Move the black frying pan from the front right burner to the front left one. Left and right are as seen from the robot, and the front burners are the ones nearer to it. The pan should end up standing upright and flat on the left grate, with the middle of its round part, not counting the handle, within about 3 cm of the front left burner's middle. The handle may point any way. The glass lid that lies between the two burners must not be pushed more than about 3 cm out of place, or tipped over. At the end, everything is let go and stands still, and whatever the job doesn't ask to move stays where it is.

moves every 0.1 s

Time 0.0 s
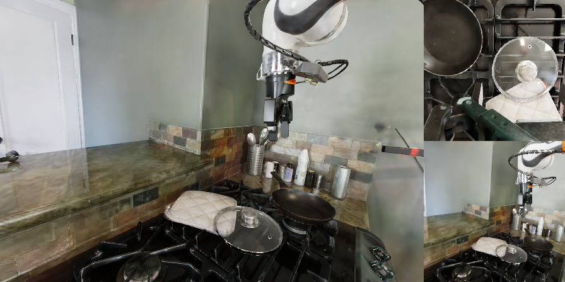C511 R548522373512599493437502422088e621448290

R509506508498500502494
R518512516496500505494
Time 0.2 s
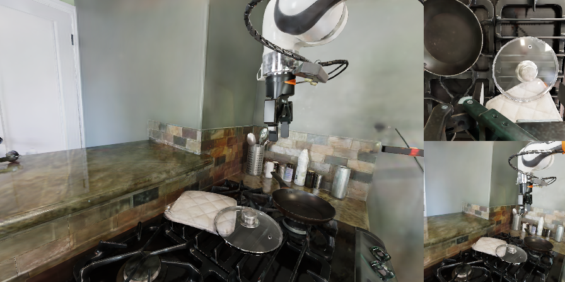C511 R549522374511599493437502422084e621448290

R528518524495500507486
R532523529494501509490
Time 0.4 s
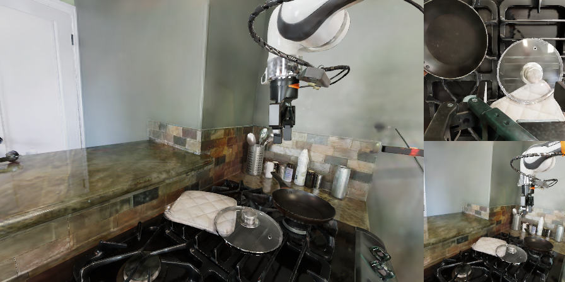C511 R554525378509599490437498423076e621449291

R531524528494501510492
R529524527494500511490
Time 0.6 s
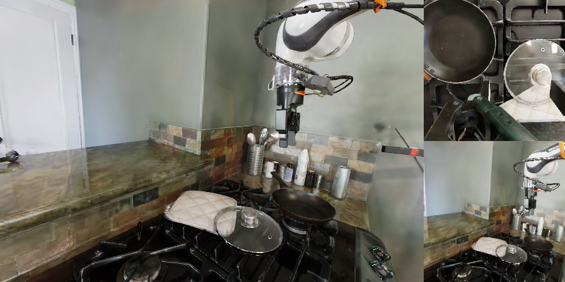C511 R559528382505599487436493423072e622449292

R528523527494500511490
R527523527494500511490
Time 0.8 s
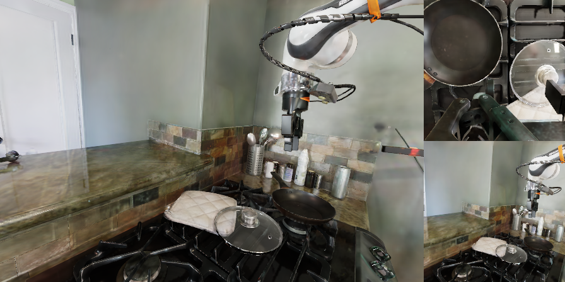C511 R564531386500599484436488424062e622449294

R528523528494500511489
R528523528494500510490
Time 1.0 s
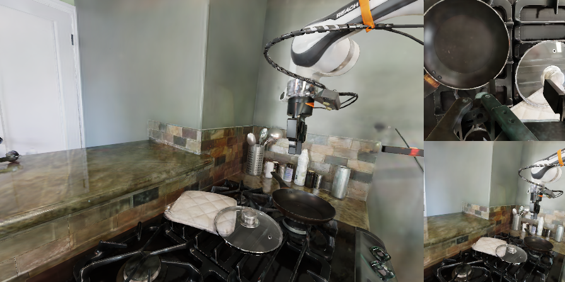C511 R569535390496598480437482425055e621449296

R527523529494500510493
R527522531494500510490
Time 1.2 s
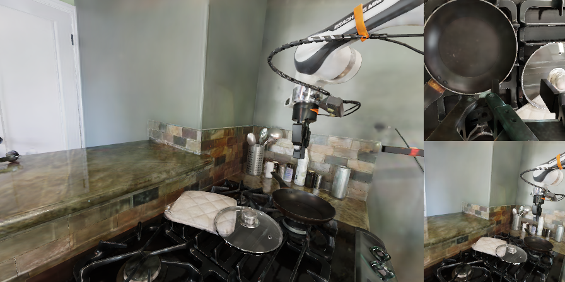C511 R574538393491597477437476426051e620449299

R526520533495500510490
R527520535495500510493
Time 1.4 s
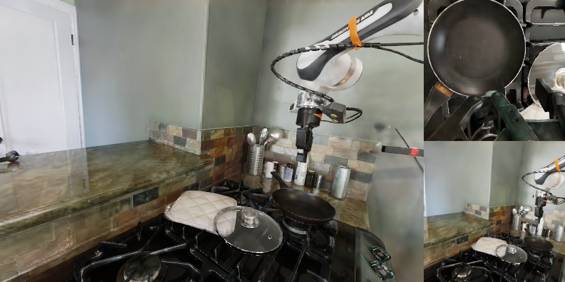C511 R579542398486596474438471427041e619450303

R527520535495499510500
R528520534494499510500
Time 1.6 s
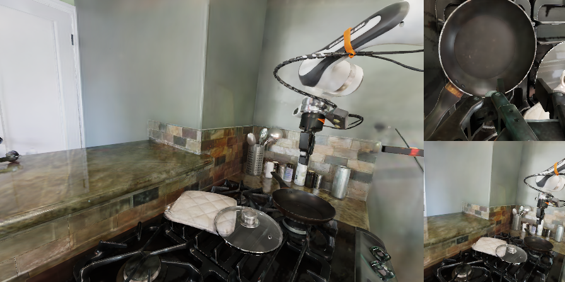C511 R584545402482594472439467428042e617451307

R528519533493499509500
R528520532493499508500
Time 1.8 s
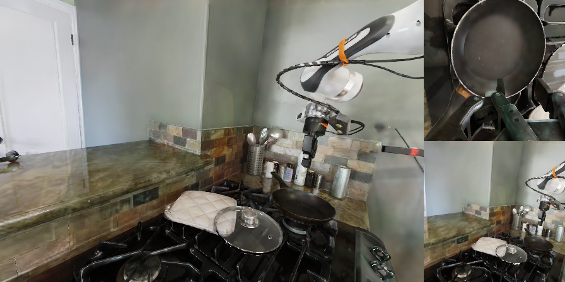C511 R588548406478593469441462429042e615453313

R528521532493499508500
R527522532494499508500
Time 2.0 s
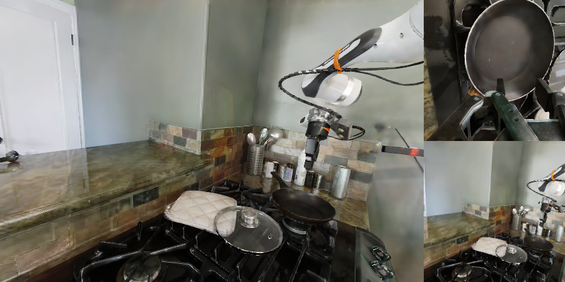C511 R593552410474591467442458430042e613456319

R524525529495499506500
R521526525497499504500
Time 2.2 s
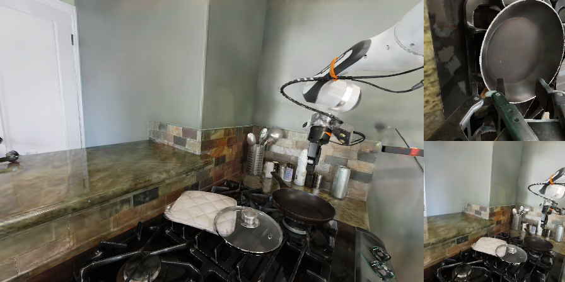C511 R597556414472589465443455431042e612459325

R516524521498499502500
R511519516
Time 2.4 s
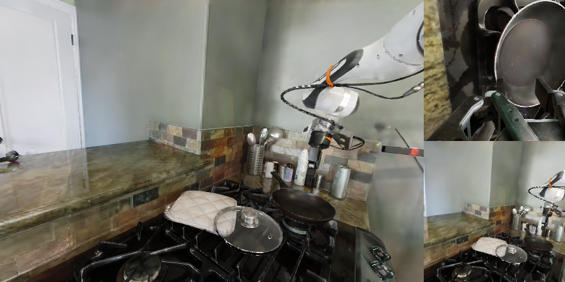C511 R600561417472589464443454432042e611461329

R507512513
R504509509
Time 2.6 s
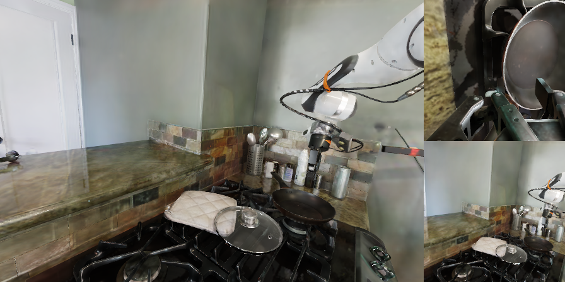C511 R601563418472589463443454432042e610463331

R502508507
R501508505
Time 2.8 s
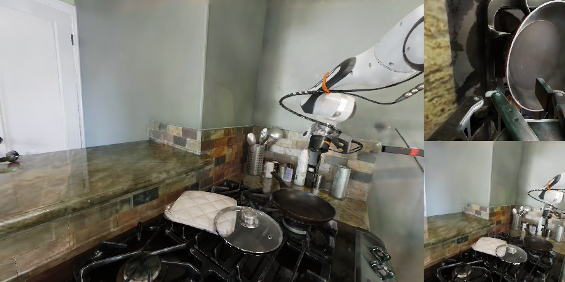C511 R601565418472589463443454432042e610463332

R501508505
R501508505
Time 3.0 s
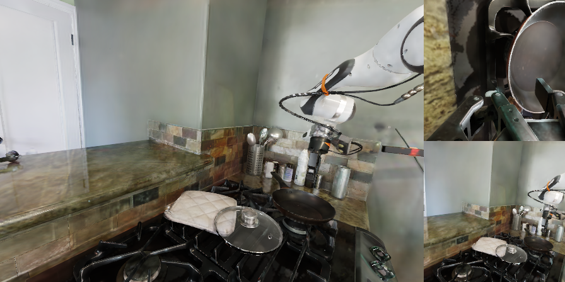C511 R602566418472588462443453432042e609464333

R501509506
R501510506
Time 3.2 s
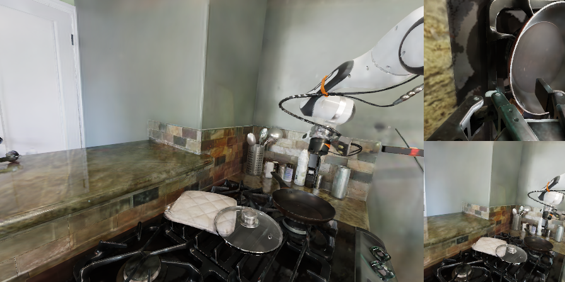C511 R602567418472588462443453432042e609464333

R500508506
R500505505
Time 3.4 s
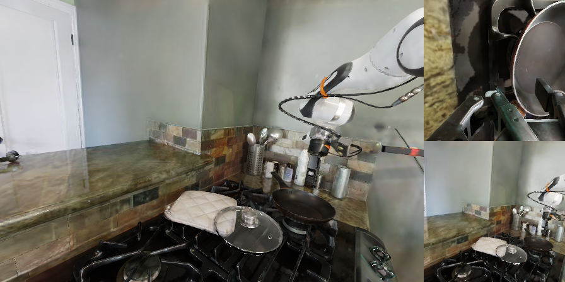C511 R602568418472588462443453432042e609465334

R500502505
R500501505502500502500
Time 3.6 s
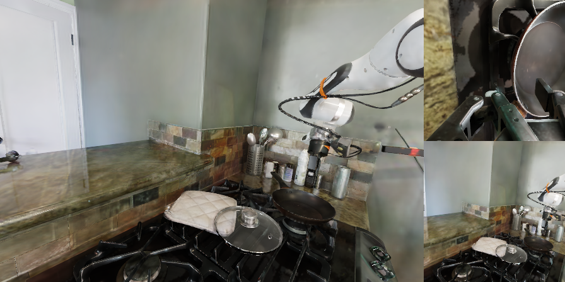C511 R602569418472588462443453432042e609465334

R500500505502500502500
R500500505502500502500
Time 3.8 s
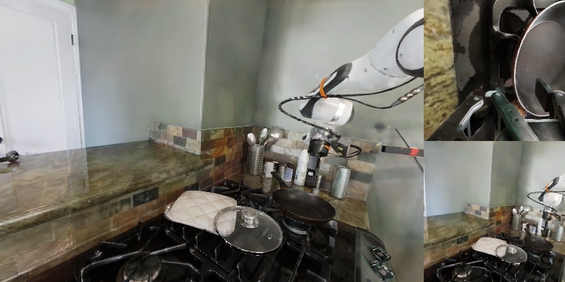C511 R602569419472588462444453432042e609465334

R500500504
R500500503
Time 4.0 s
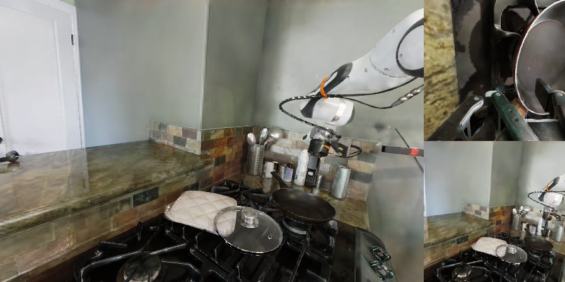C511 R602569419471588463444453432042e609465334

hold
hold
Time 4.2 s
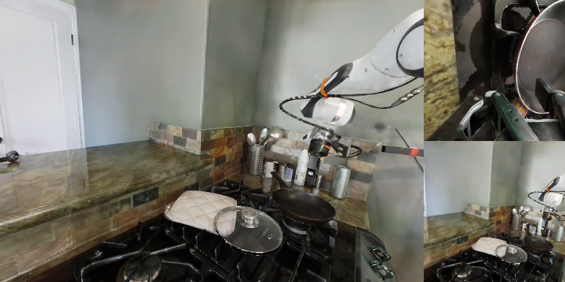C511 R602569420471588463444453431042e609465334

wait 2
R497509496
R494518492
R491525487
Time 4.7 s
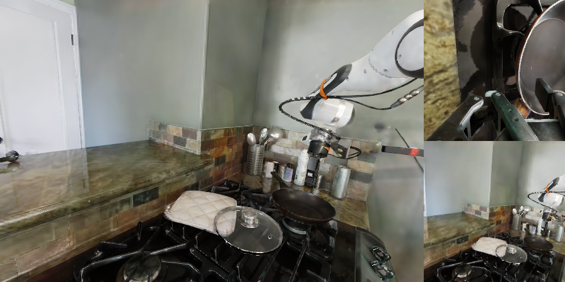C511 R602570420471588464444453431042e609465334

R489530483
R489528482
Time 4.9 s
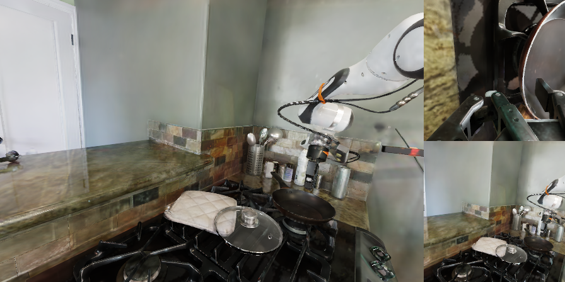C511 R600575418471588463444453431042e608466335

R490525483
R492518485
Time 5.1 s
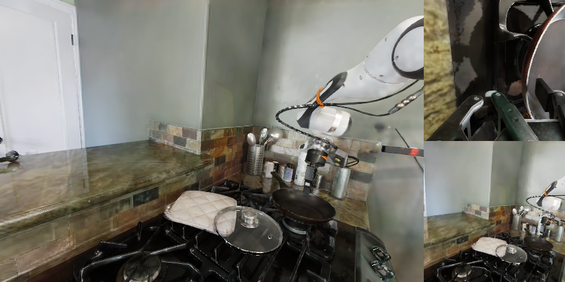C511 R599579416471588463444453432042e608466335

R493514487
R495508490500500501460
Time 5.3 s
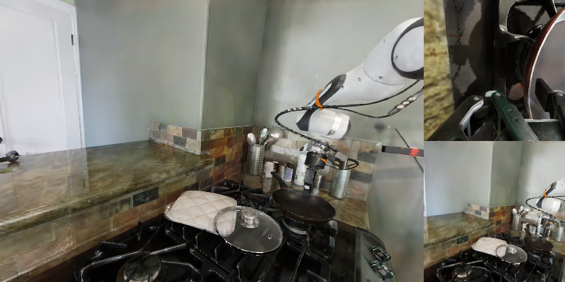C511 R598581415471588463444453432040e607466335

R496504492500500501460
R497501493500500500462
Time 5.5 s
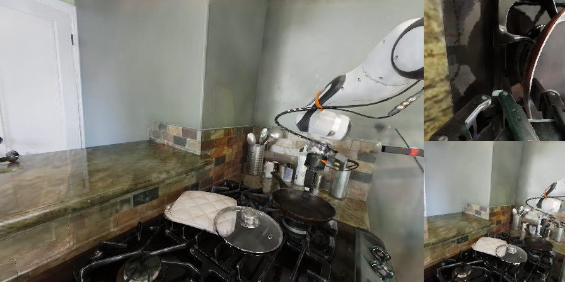C511 R598582415471588463444453432024e607466335

R498500494501500500471
R498500494501500500481
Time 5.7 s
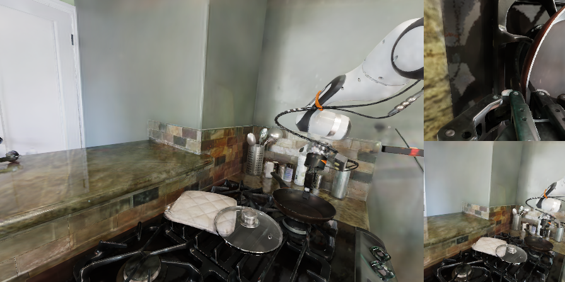C511 R598582415471588463445453432007e607466335

R499500495501500500490
R500501495
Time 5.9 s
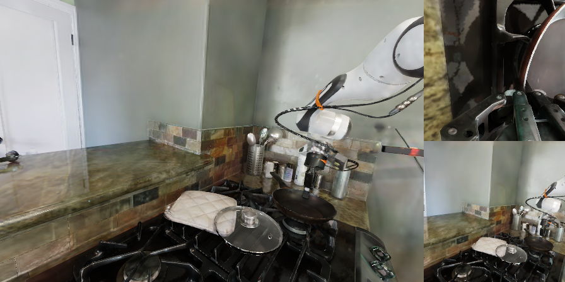C511 R598582414470588464445453431004e607465334

R500501495
R500502495
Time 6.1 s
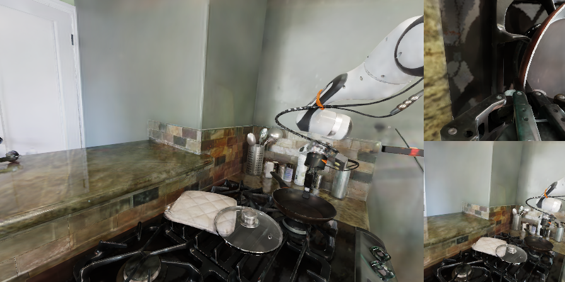C511 R598582414470589464444453431004e607465334

R500502496
R500502496
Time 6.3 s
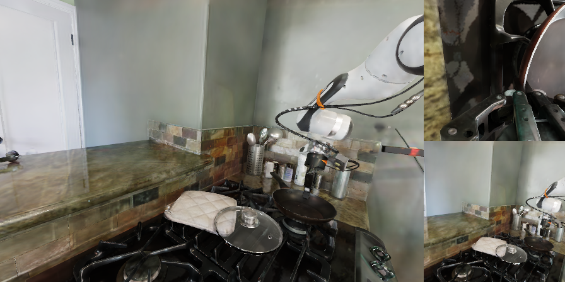C511 R597582414470588464444453431004e607465333

R501501498
R501501498
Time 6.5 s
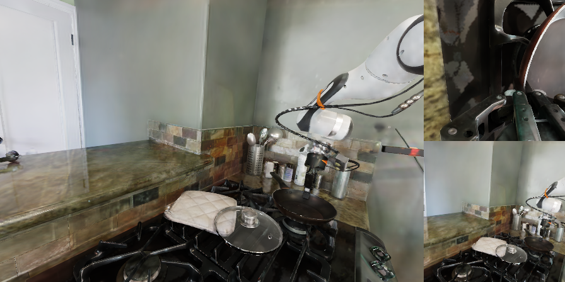C511 R597582413470588464444453431004e608464333

R501495499
R501489499
R501477499
R501466500
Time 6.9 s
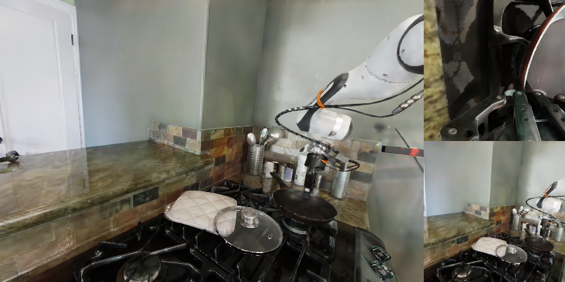C511 R597581413470588464445453431004e608464333

R502450500
R501435500
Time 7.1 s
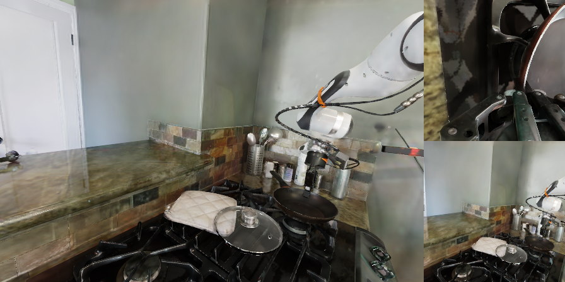C511 R597578413471589464445454430004e608463331

R501430500
R502430501
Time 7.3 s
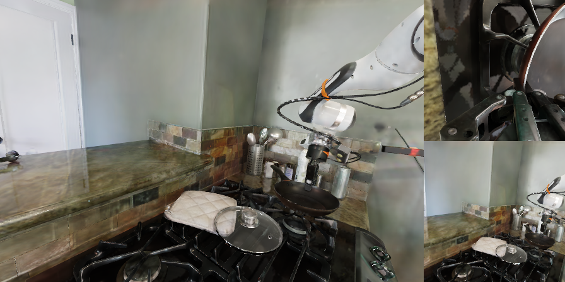C511 R597571413471589465446454430004e610461328

R502446501
R503462501498502499496
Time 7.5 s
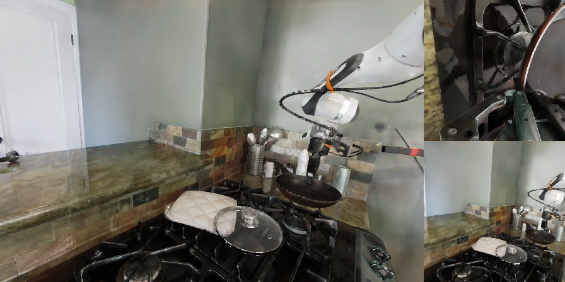C511 R597565413470589465446454430004e611460326

R503474501497502499496
R503480501497501498496
